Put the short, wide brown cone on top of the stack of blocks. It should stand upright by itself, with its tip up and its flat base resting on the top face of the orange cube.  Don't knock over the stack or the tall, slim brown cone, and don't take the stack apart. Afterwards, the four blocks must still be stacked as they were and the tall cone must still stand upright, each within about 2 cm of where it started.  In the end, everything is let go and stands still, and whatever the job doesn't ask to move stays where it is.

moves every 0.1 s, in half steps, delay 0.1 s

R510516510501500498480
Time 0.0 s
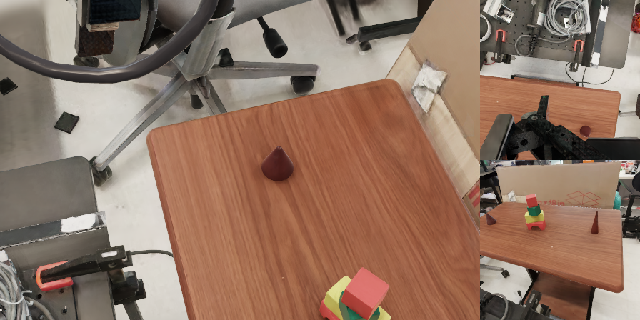C555 R473572329477597492460498592087e384497278

R520534517501500496480
R539566535502500494484
R552594548501500491494
R565620560503500490500
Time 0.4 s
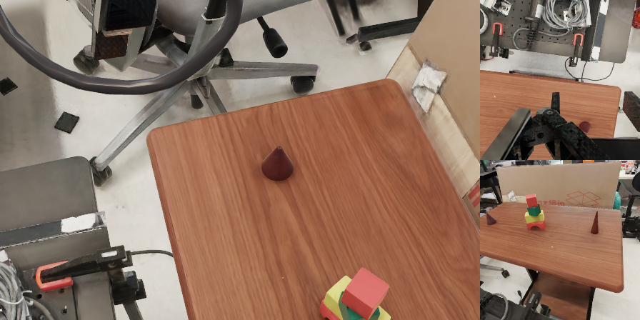C555 R478578332479598494459497591067e388497279

R574634568502502487500
R578642569502502487500
R581644569501502486500
R581642569501502486500
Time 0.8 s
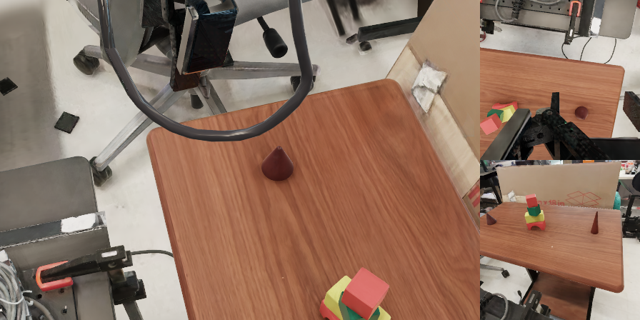C555 R489599342486599497459497591067e400498284

R581642569501502486500
R579644568501502486500
R581644569503502485500
R581644569503502485500
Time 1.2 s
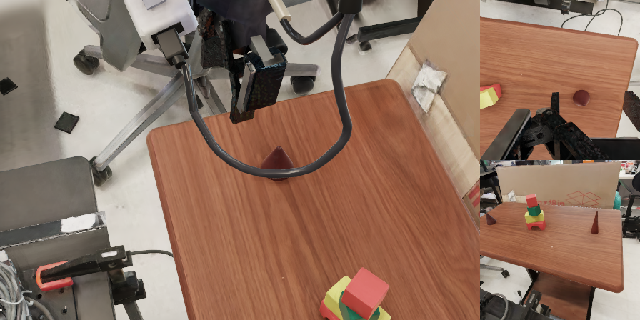C555 R499621352493600499459498591067e415503291

R581646569503502485500
R571634559501502488500
R562622550500502493500
R547592534
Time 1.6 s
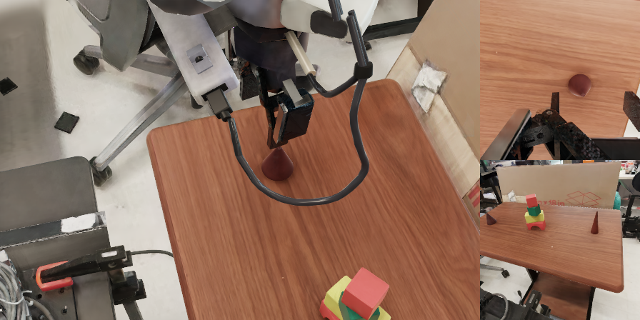C555 R508642360498600501459499591067e429511298

R538568523
R528536513
R523514506
R518500503
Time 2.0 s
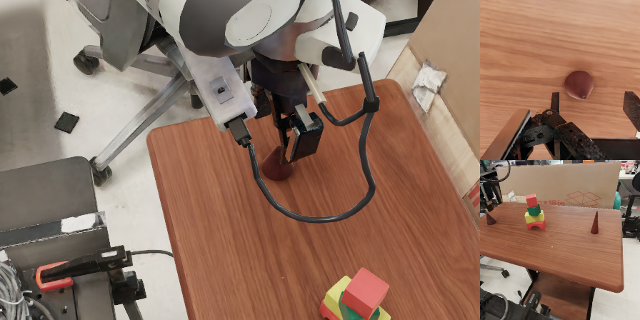C555 R510651363498600501459498591067e436516302

R516494502
R512496501
R510496500
R508498499
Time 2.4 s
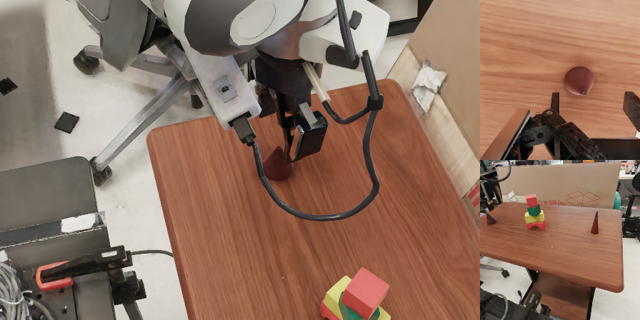C555 R512651363499600501459499591067e436517302

R506500499
hold
hold
hold
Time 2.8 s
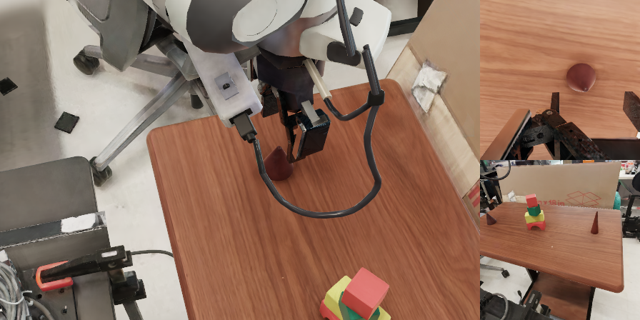C555 R512650363500600500460500592067e436517303

hold
R495524496
R491544491
R491562491
R491570491
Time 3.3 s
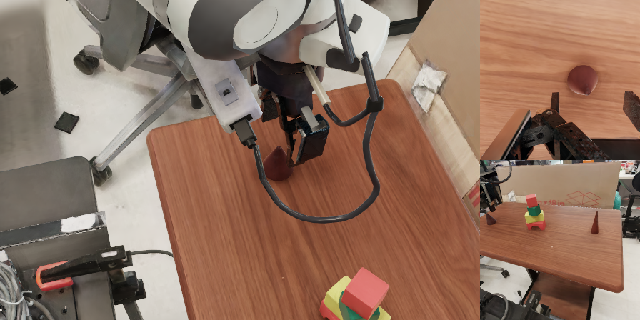C555 R512655362500600500460500592067e438519303

R492560494
R494546495
R496524499
R497508500
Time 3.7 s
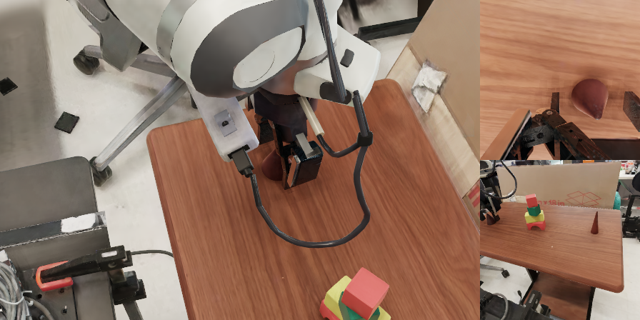C555 R511663362499600500460500592067e441522305

hold
R500496500
R498496499
R500496497
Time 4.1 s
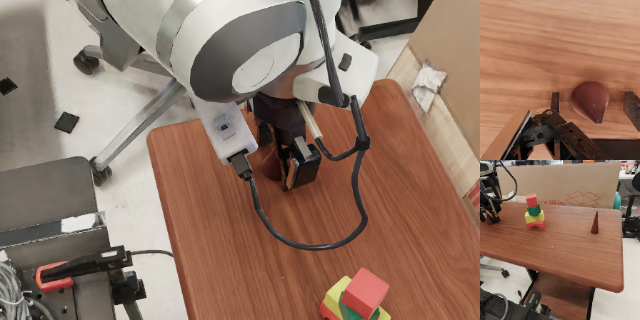C555 R511664362499600500460500592067e441523305

R498496496
R497496498
R497496498
R497496498
R497496498
R497496498
R497496498
R495496496
R495498496
R497498498
hold
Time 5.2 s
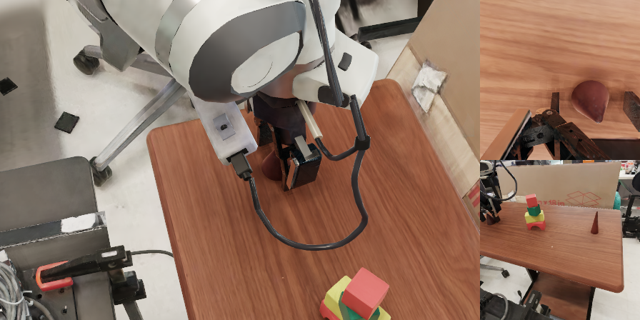C555 R511663362500600500460500592067e441522305

hold
hold
R500502500500500500460
R500502500500500500460
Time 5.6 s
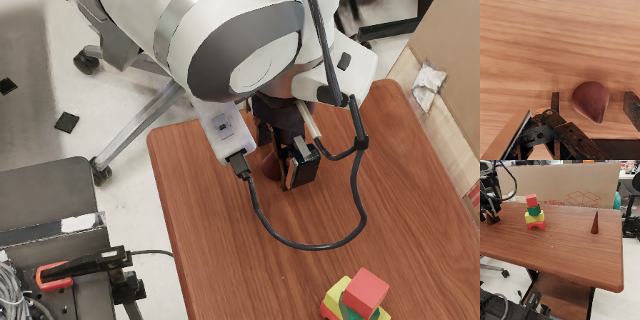C555 R511663362500600500460500592064e441522305

R500500500500500500460
R500500500500500500460
R502500501500500500460
R502500501500500500462
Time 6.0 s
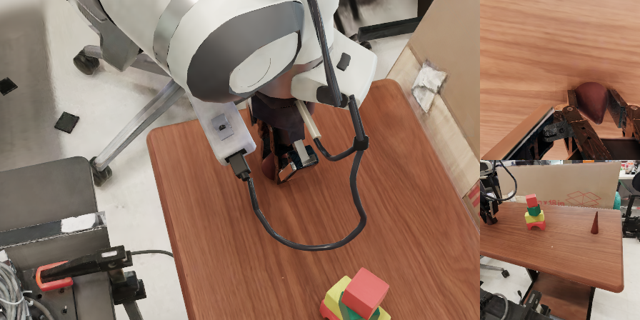C555 R511663362500600500460500592037e441522305

R502500501500500500462
R502500501500500500462
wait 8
R500484500
R501468498
R504434491
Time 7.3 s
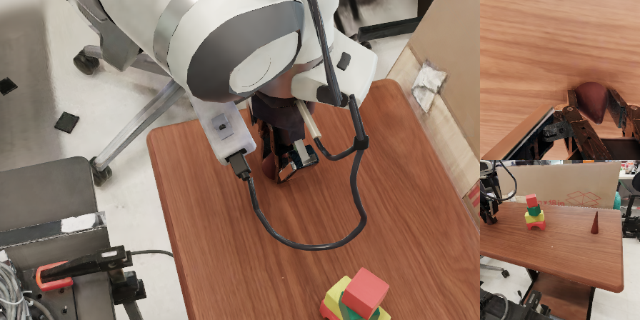C555 R512662362500600500460500592037e440521304

R504406481
R509374454
R512356432
R517356406
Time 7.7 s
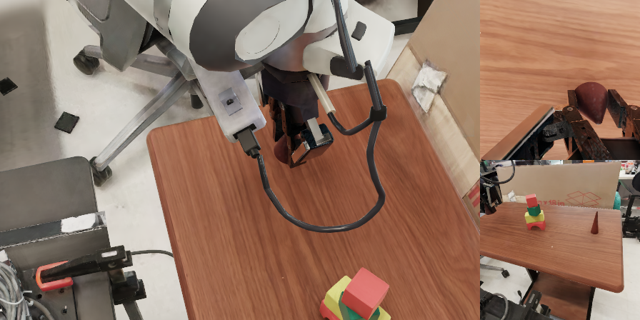C555 R516647358503600499461502592037e435515300

R517366389503498507490
R518390373503498507490
R523410363504496508490
R529436355504496508490
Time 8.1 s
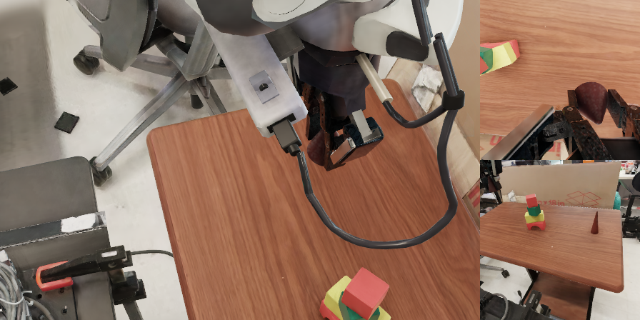C555 R523628340503600498462503592037e427508292

R533454353504496508490
R531476369504496508490
R527492388505494506490
R518502424505494506490
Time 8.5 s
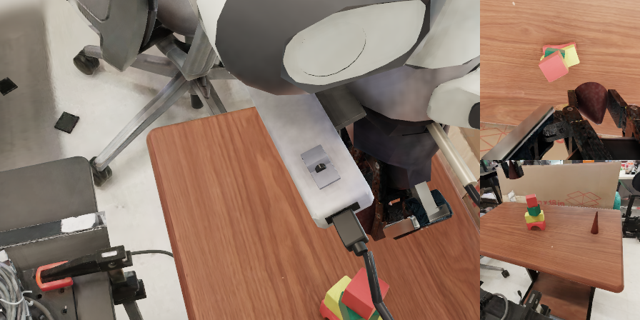C555 R530622316503600497462503592037e425506286

R511506451505494506490
R503506482505496506490
R499506502508496506490
R497506510508496506490
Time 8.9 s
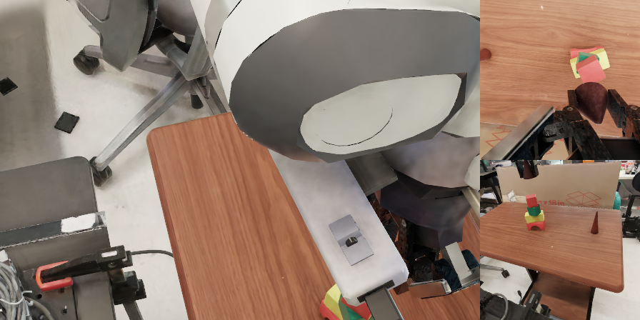C555 R532622309502600497462504592037e425506284

R497506510506496505490
R499504509505496506490
R499504509505496506490
R498504506505496506490
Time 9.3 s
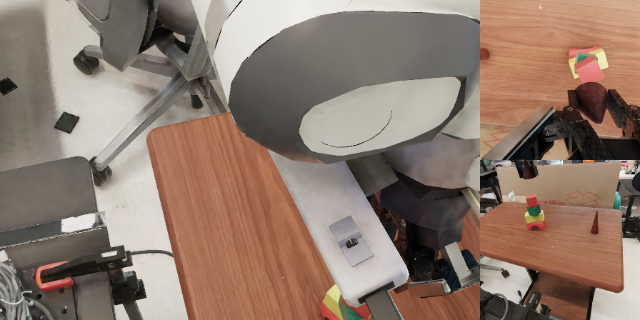C555 R532622310501600499461502592037e425506284

R502504504
R505504504
R505504504
R502502504
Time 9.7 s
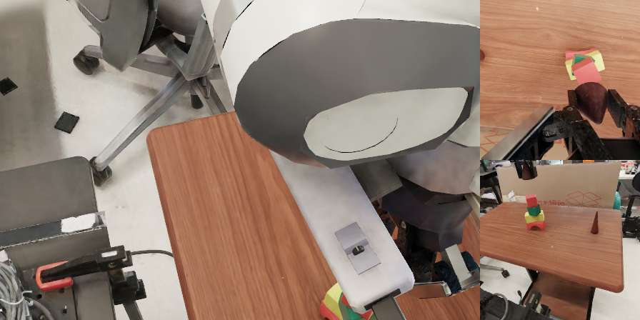C555 R532623310499600500460500592037e426506284

hold
hold
hold
hold
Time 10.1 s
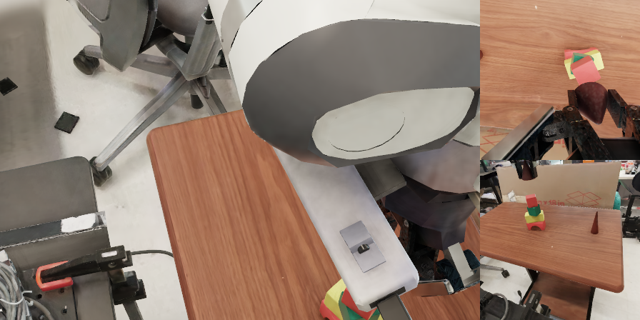C555 R532623310499600500460499592037e427506284

hold
R491508499
R484518498
R480532498
R478546496
R484550498
R491550499
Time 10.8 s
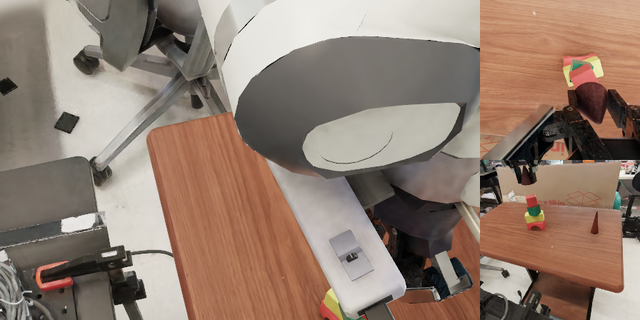C555 R529627310497600500460499591037e427507284

R496540499
R498532499500502493490
R498522499500502493490
R498516499499502494490
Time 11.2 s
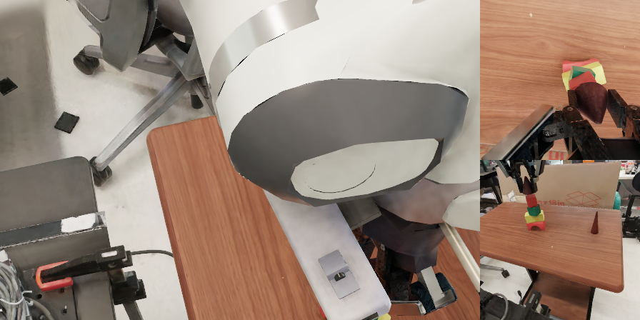C555 R529632310498600500459499591037e429508284

R500510497
R500508497
R500506497
R500506497
R500506497
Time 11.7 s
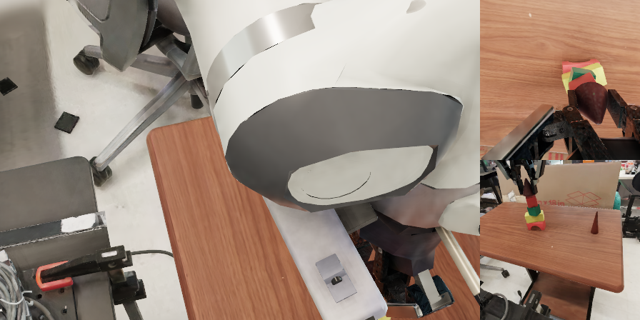C555 R529633310498600500459499591037e429508285

R500506497
R498504496
hold
R500498497
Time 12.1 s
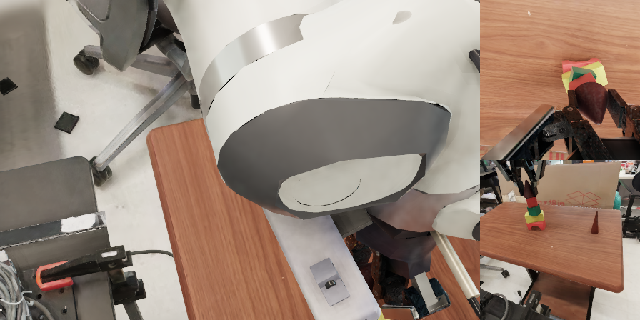C555 R529634310499600501460499592037e429508285

R500496497
R498496496
R498496499
R498496499
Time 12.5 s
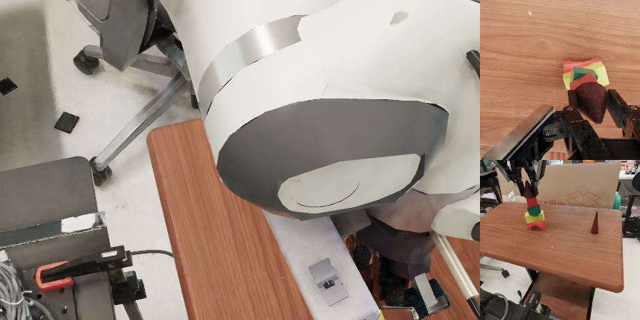C555 R529634310500600500460500592037e429508285

R498496499
R498496499
R497496500
hold
hold
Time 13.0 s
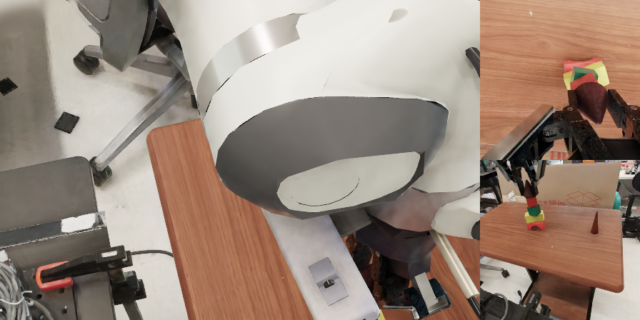C555 R529633310500600500460500592037e429508285

R498500499500500500527
R498500499500500500527
R501500498500500500527
R500500500500500500519
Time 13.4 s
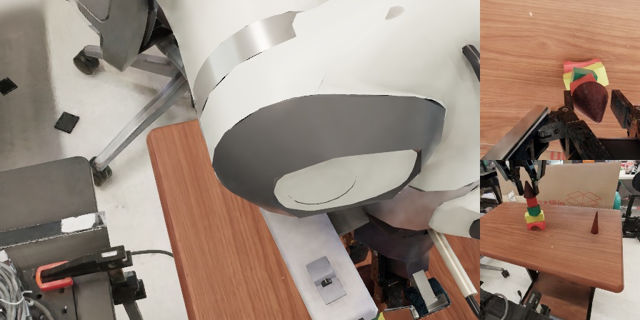C555 R529633310500600500460500592054e429507285

R500502500500498500510
hold
hold
hold
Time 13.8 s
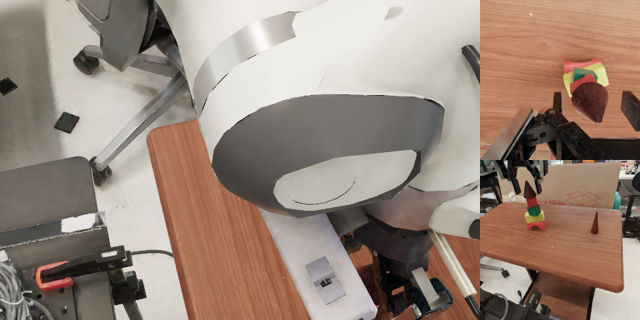C555 R528633310500600500460500592064e428507284

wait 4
R502486501
R502470501
R502440501
R500416500
R497404500
R497400500
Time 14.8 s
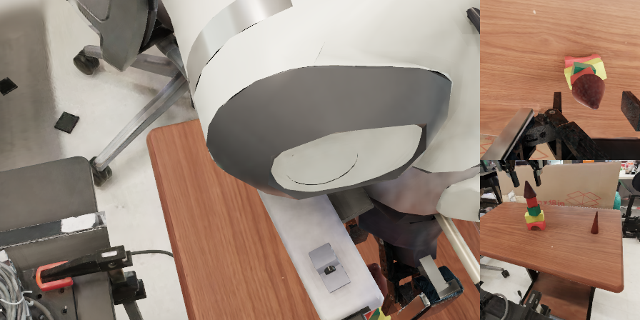C555 R529625310502600500460501592064e424505284

R496430502
R495460504
R496484505503500507500
R496498505503500507500
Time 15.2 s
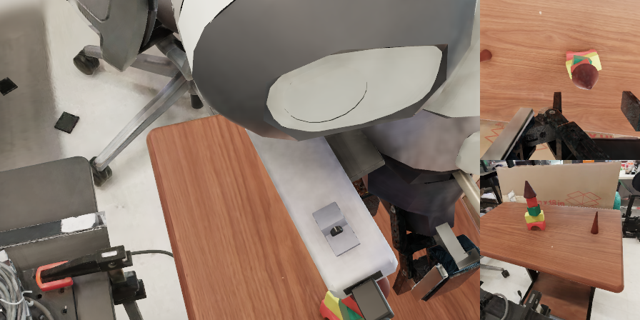C555 R529616309502600499460502592064e420503283

R498500506503500507500
R500500507504500505500
R503498507
R504498508
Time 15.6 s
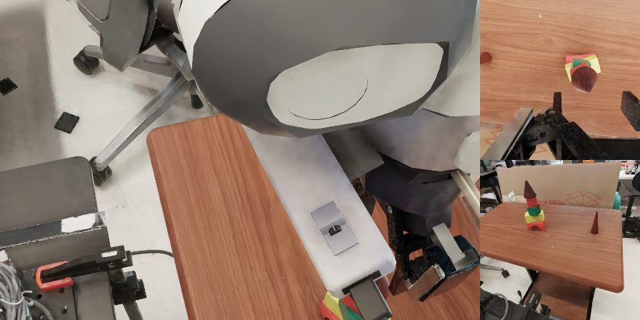C555 R528616309501600499459501591064e420503283

R505500506
R505504504
R503506502
R503504500
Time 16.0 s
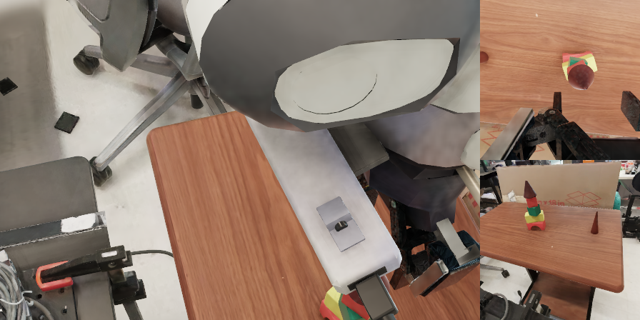C555 R528616310500600501460499591064e420503283

hold
hold
hold
hold
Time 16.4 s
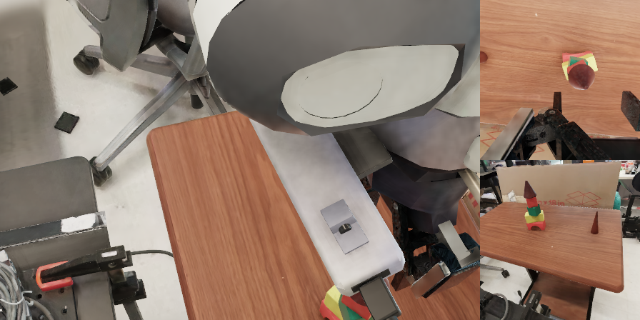C555 R529616310500600501460499592064e421504283

hold
hold
hold
hold
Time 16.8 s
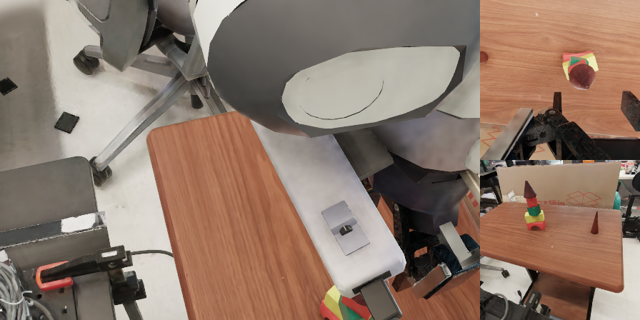C555 R529616310500600501460499592064e421504283

hold
hold
hold
hold
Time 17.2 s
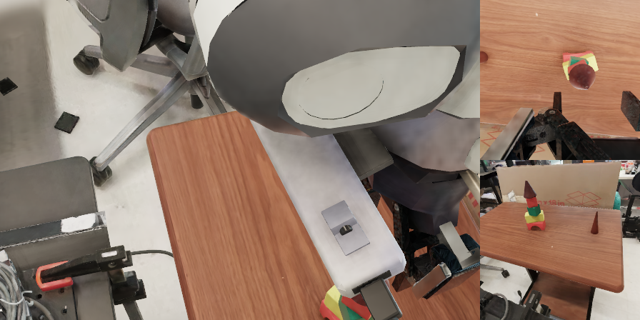C555 R529616310500600501460499592064e421504283

hold
hold
hold
hold
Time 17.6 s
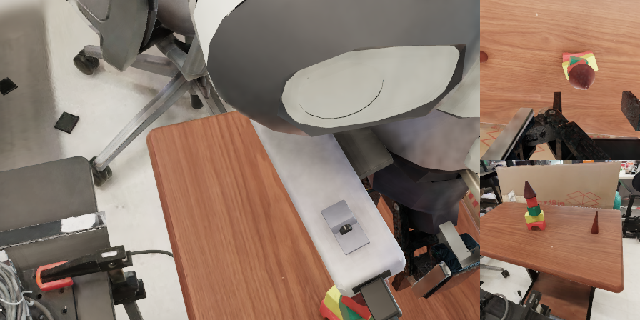C555 R529616310500600501460499592064e421504283

done
